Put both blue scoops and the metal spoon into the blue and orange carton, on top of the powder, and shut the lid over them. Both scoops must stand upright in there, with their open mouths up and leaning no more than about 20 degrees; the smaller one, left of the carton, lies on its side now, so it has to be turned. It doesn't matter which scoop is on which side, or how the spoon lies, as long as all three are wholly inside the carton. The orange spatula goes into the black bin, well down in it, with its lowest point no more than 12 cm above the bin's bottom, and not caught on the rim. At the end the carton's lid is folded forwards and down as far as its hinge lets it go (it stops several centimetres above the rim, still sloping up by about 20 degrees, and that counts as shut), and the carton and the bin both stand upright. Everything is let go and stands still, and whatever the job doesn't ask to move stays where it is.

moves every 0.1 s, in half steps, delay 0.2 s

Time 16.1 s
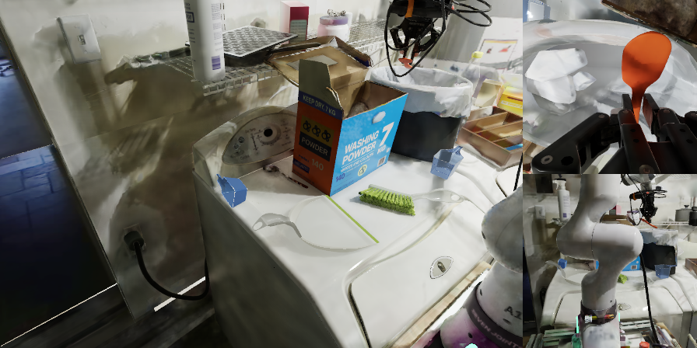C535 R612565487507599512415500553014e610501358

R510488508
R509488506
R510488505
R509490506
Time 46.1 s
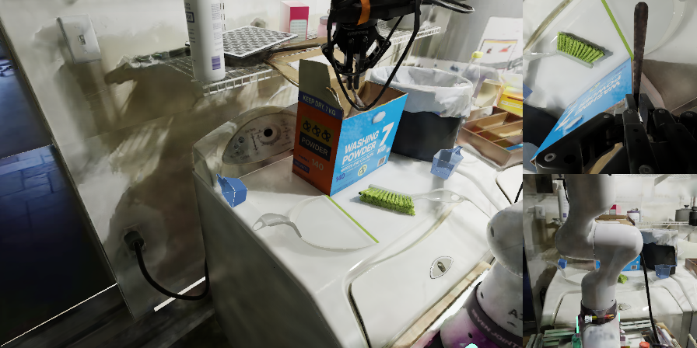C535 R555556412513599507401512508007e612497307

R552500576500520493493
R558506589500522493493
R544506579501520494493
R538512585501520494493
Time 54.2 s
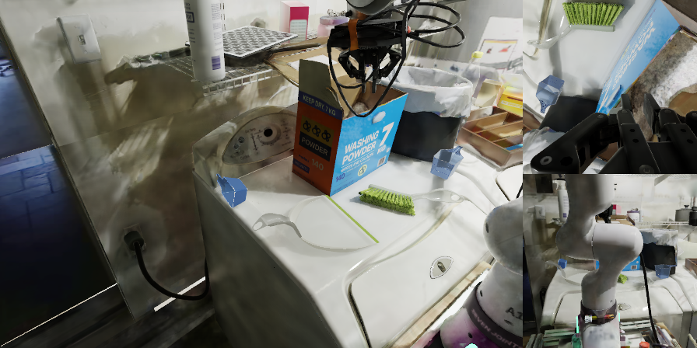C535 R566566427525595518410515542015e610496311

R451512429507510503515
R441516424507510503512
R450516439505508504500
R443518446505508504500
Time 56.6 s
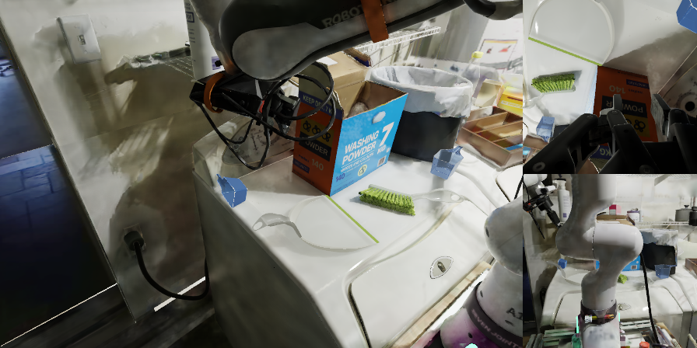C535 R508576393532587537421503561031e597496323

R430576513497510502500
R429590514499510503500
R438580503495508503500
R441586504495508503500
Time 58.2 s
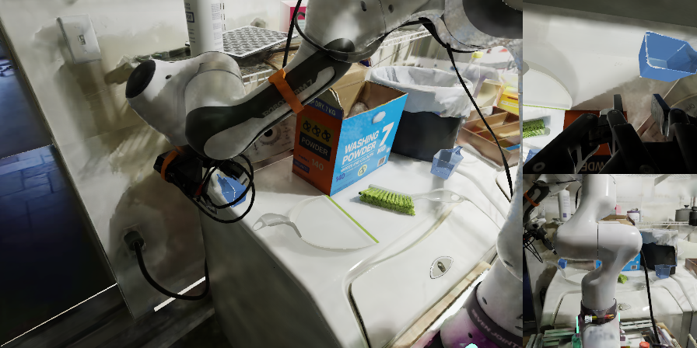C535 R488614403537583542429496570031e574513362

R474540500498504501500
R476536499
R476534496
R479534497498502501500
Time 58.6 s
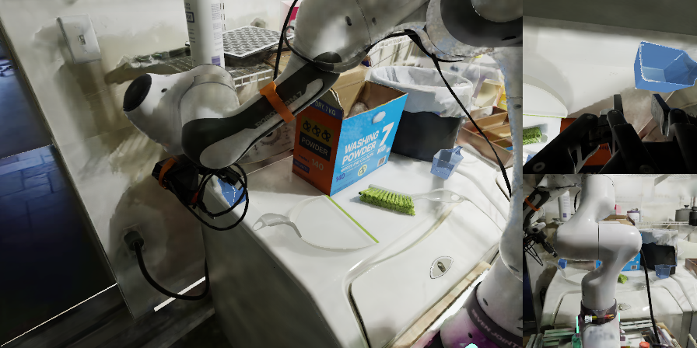C535 R487618404538582542430496571031e572516364

R479534497
R481530495
R484526493
R486520492
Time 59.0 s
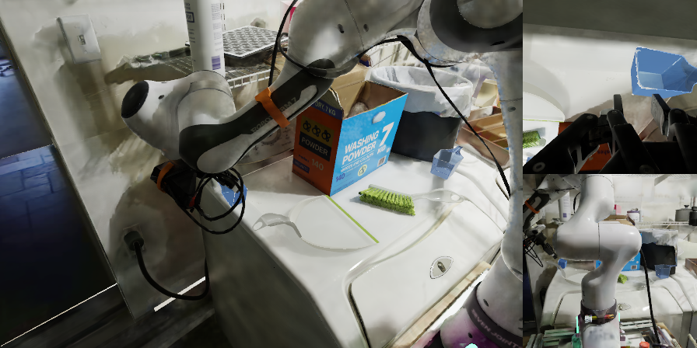C535 R486620405538582543430495571031e570518365

R486518492
R488516491
R488516491
R489516493
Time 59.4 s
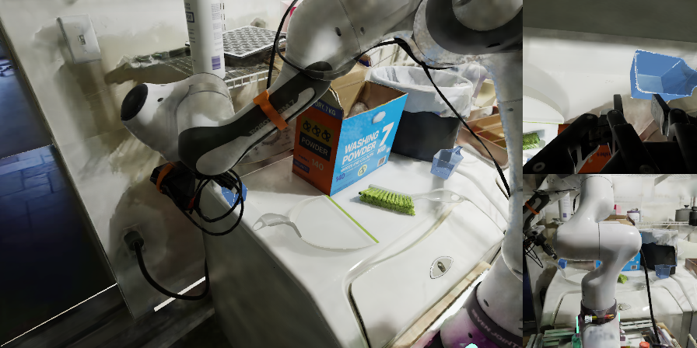C535 R485621405538582543430496571031e569519365

R492512495
R494506499
hold
hold
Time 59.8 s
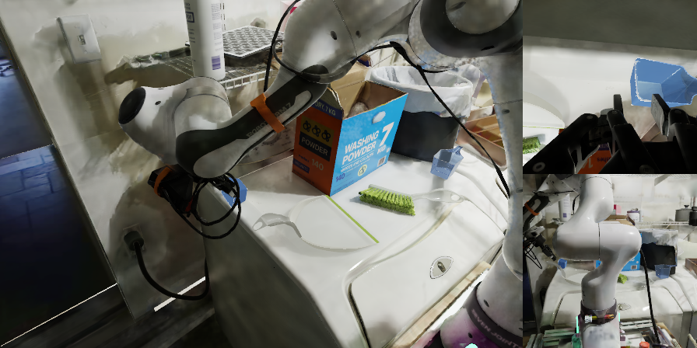C535 R484623404538583541430496572031e568520366

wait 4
R502526511501502502500
R499554522
R498554520
R502564522
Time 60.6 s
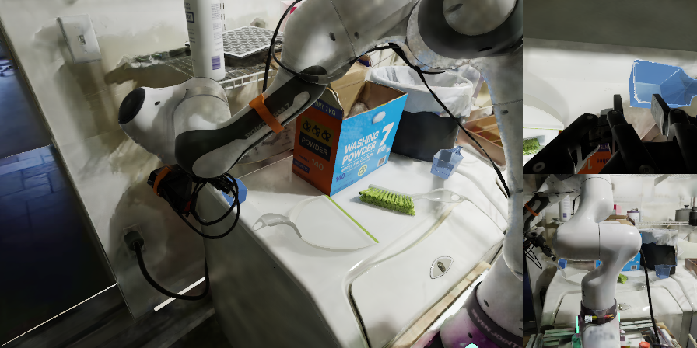C535 R484624405539582542431496572031e568521367

R508566524
R508554521
R508544516
R504530507
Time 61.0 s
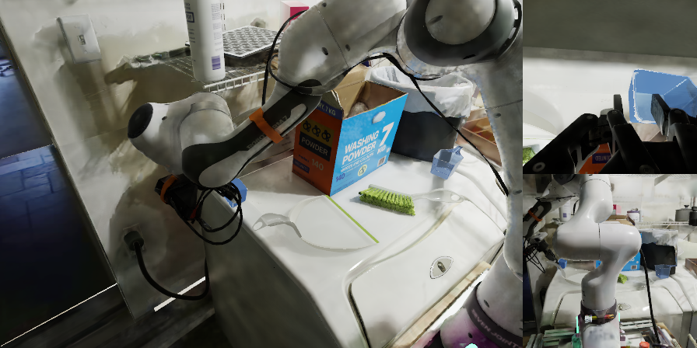C535 R486634410540582541432496573031e566524369

R503520501
R502512499498498504469
R502508499498498504469
R502508499498498504473e503492493
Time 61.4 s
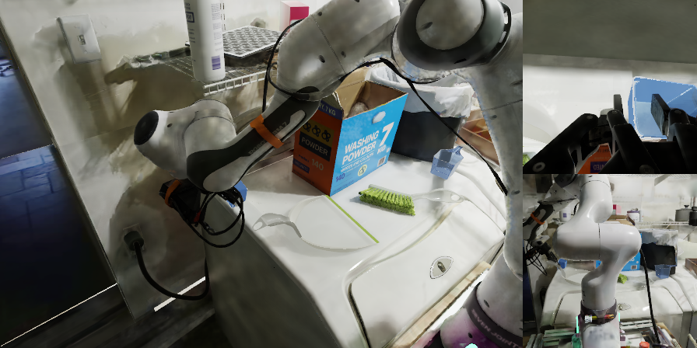C535 R486636410540582541432496573028e566525370

R502508499498498504481e503492493
R501508497499498503490
R502504496
R503504498
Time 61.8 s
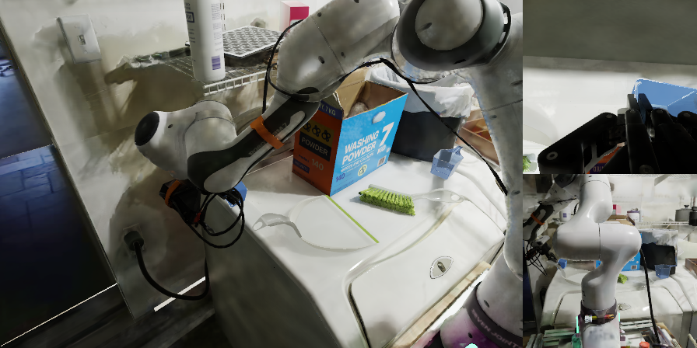C535 R486636410539582542431496573003e566525370

R503504498
R503504498
R502504496
R502504496
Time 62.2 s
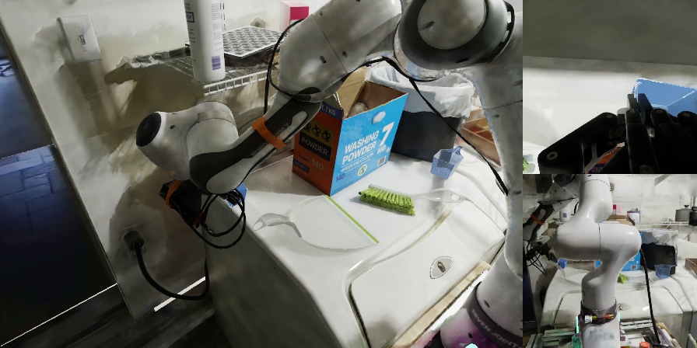C535 R486636411538582542431495572003e566525369

R502504496
R495456489
R488410481
R488410484
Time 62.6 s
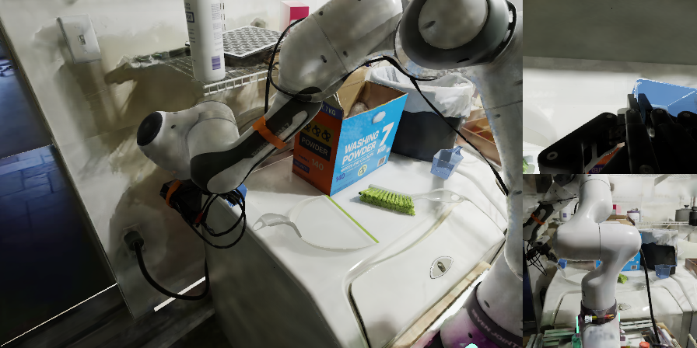C535 R486636410538583542431495572003e566523368

R491420489
R499446494
R503468498
R506478499501502494497
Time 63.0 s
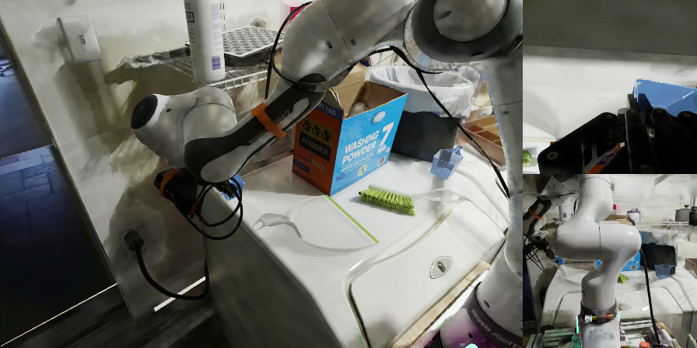C535 R484628409536584541431494572003e568521366

R506480499501502494497
R503480498
R500484500
R498490501
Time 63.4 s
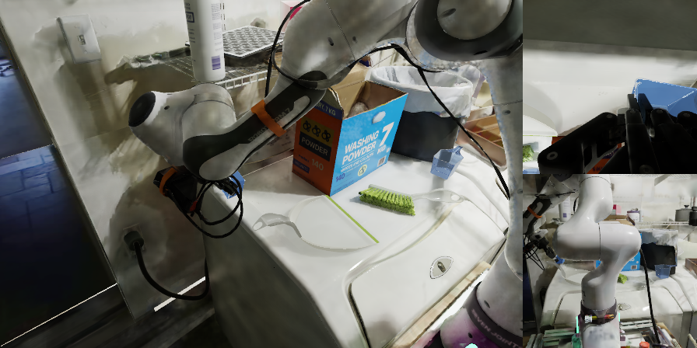C535 R485626408538583541431495572003e568520366

R499496503
hold
hold
hold
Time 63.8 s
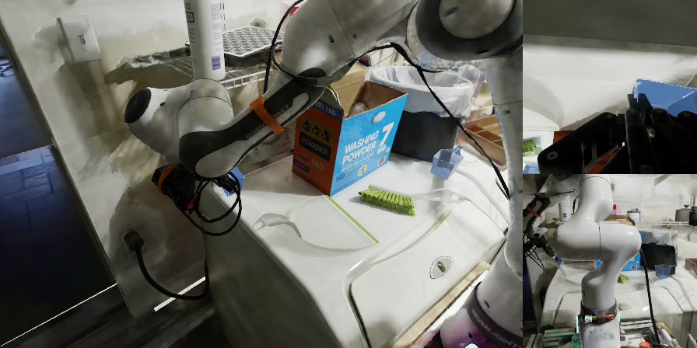C535 R485625408538583541431495573003e568520366

hold
R497504499
R497504499
R497504499
R498504501
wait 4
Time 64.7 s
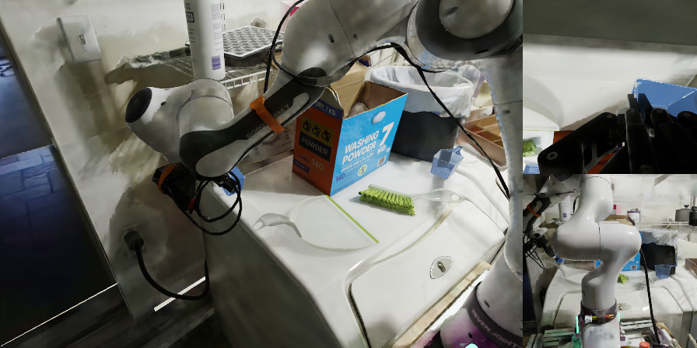C535 R485625408538583541431496573003e568520366

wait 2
R530468495495492503497
R565438491490486506497
R599410486487482510497
R628390482489480512497
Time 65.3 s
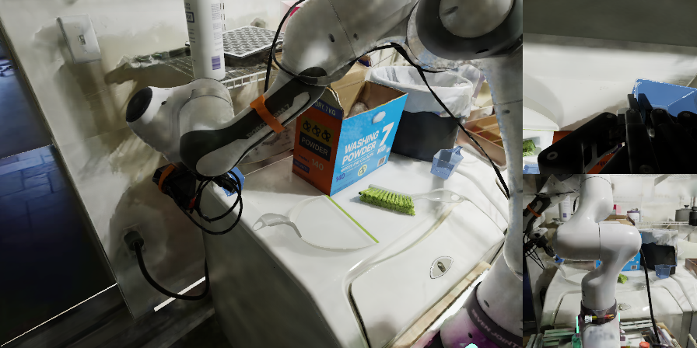C535 R485624408537584539430497571003e572517364

R610412484497484507497
R619416480499484506497
R623420475497482507497
R635412475494482509497
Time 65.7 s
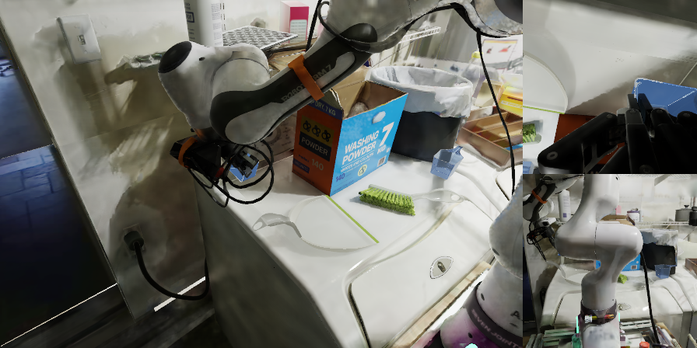C535 R497609407529589535424499565003e586505353

R648398484496482509497
R620420492506488506497
R620416492507488507497
R619416487502486511497
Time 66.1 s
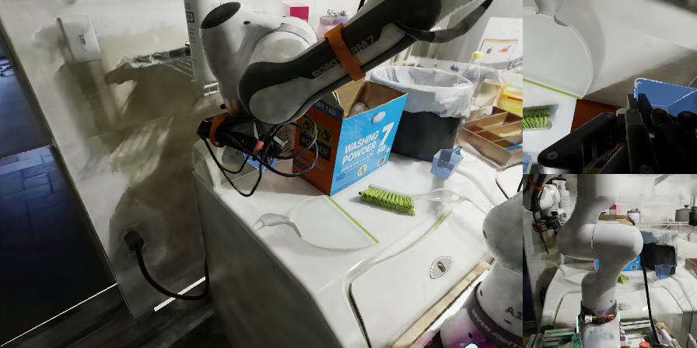C535 R511597403522593529418501557003e596497330

R627408485495484515497
R632398484493482516497
R636396480493482516497
R637400474491482515497
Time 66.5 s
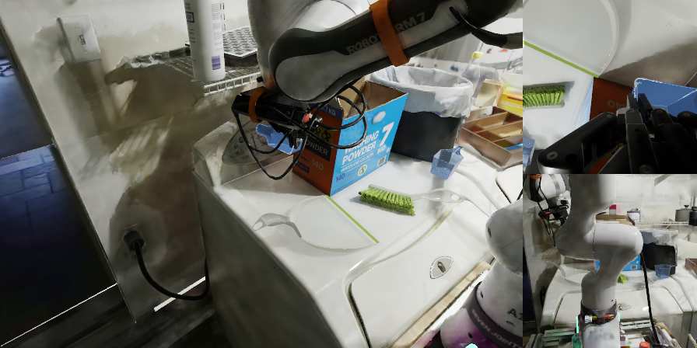C535 R529582402515595528413499549003e608498306

R640412479486480516497
R641420488482478516497
R627442499479480515497
R610460507476480515497
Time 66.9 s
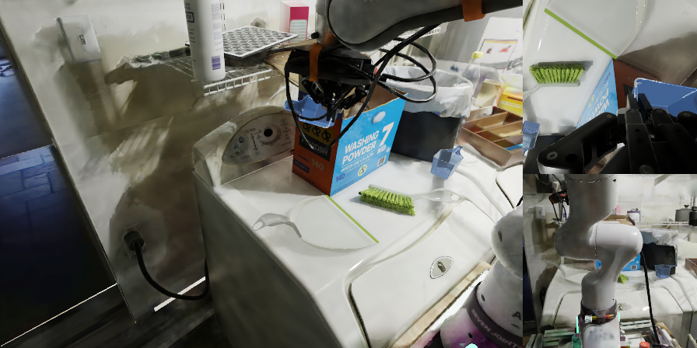C535 R546568402508597524409498541003e618501296

R595474512475482513497
R561486507481486512497
R555484513481488512497
R557480519480486510497
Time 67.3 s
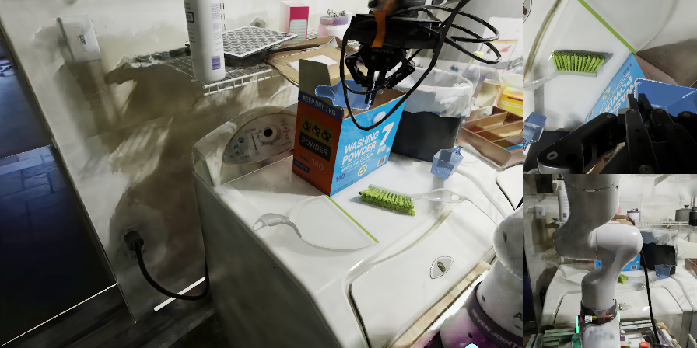C535 R562563405502599515405497532003e625503293

R568478526477484512497
R552482524480488510497
R549486538479486511497e493480554
R547490546474484511497e486474572
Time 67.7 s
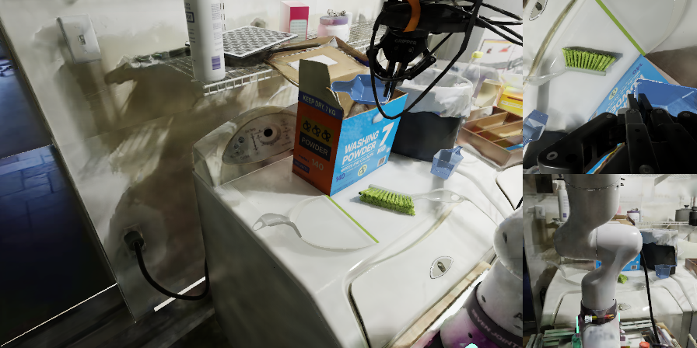C535 R572560409497600507403496525003e627501297

R548492555472482512497
R531504573471482513497
R508516585471484513497
R490524591471484513497
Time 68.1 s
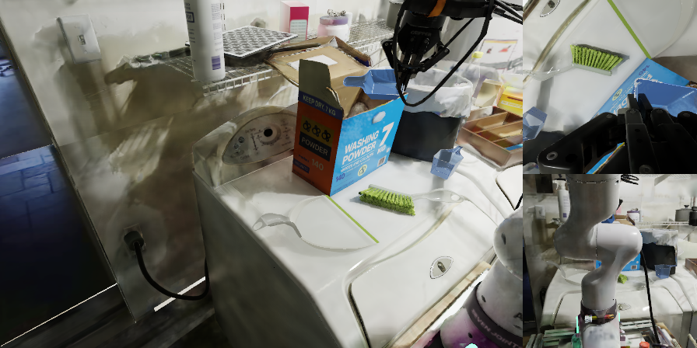C535 R580559415493600497401493516003e625499306

R470532592472486512497
R459534589474486511497
R450534587476488510497
R463522565481492507497
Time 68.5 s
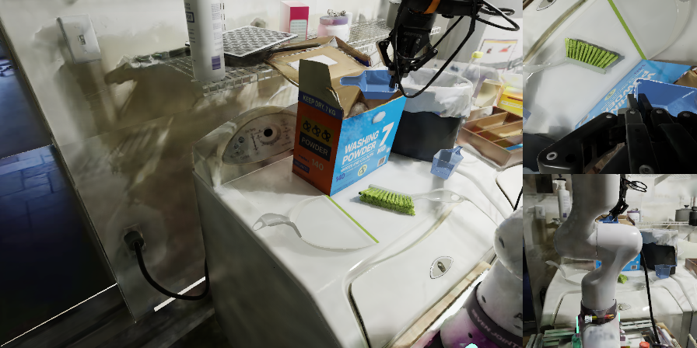C535 R576565428487598483401488507003e618495324

R467528561481492507497
R469536557482492509497
R467546561480490510497
R477534547484494508497
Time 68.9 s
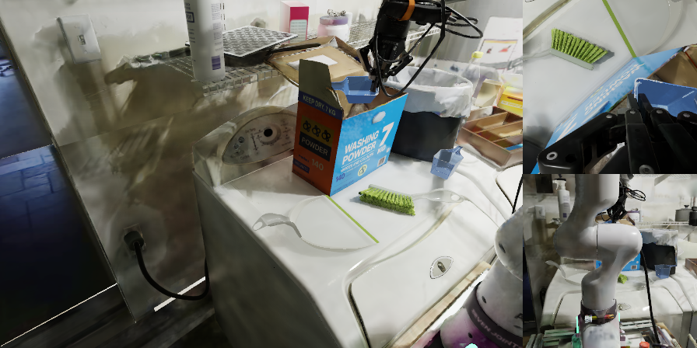C535 R571570436486596475401486503003e612496338

R484548536485494507497
R488560526485494507497
R491572520485494507497
R495554515487498506497
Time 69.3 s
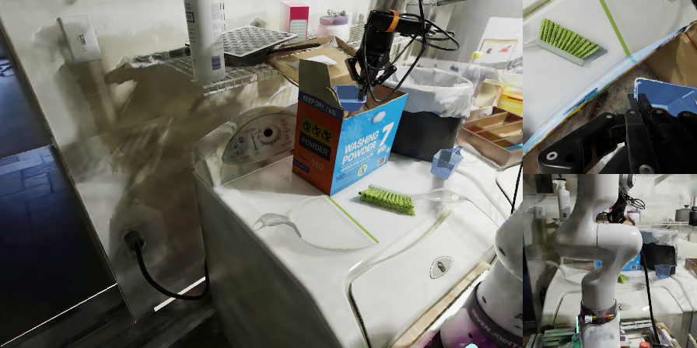C535 R568579441485593467401483498003e607498349

R498560515489498505497
R498558515491498505497
R498558515491500505497
R499554517494500506497
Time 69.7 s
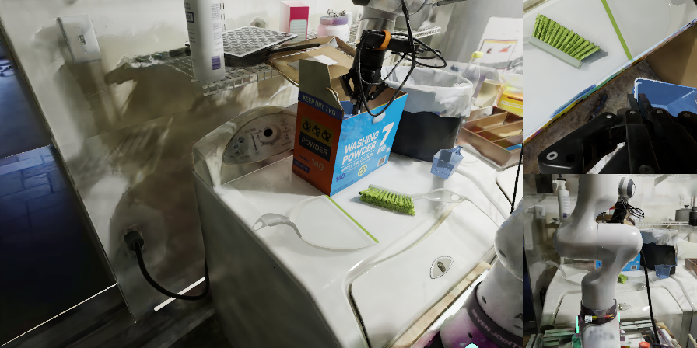C535 R566589442485590460402482495003e603501356

R501536521
R503528520
R502522518502506503497
R502520515504506502497
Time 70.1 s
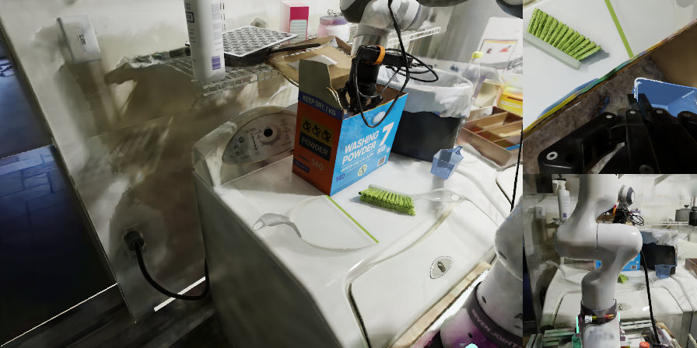C535 R566598442485588456402480493003e601503360

R501520513504508502497
R502520511504508502497
R503522508504506502497
R501522506502506503497
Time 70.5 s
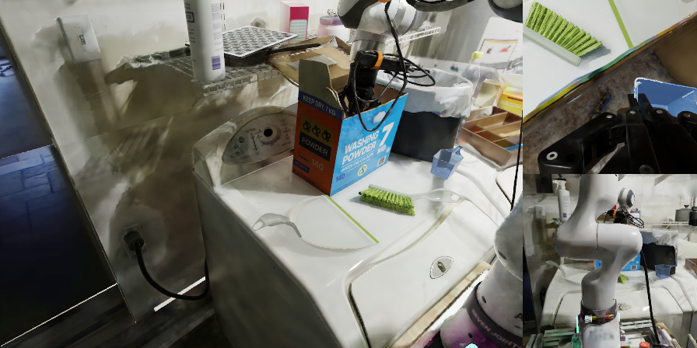C535 R566600443485589456402481494003e601504362

R502522503502506503497
R502516503504506502497
R502510503504506502497
R502504503504506502518
